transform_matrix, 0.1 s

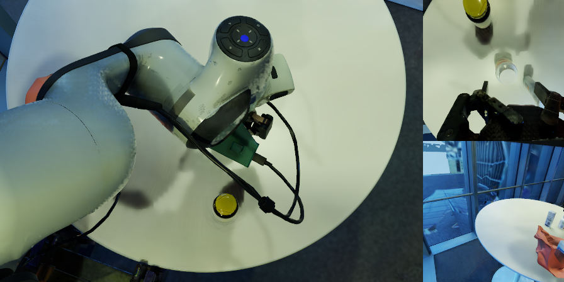R 537 -183 139, 0 1 -100, 15 99 1, 85. Camera 260 -244 1025, 25 9 -96, 35 -94 0
matrix: -0.989 0.148 0.000 0.537 0.148 0.989 0.006 -0.183 0.001 0.006 -1.000 0.139; gripper: 0.085

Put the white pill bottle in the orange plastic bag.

matrix: -0.989 0.148 0.006 0.540 0.148 0.989 -0.002 -0.183 -0.006 -0.001 -1.000 0.122; gripper: 0.070
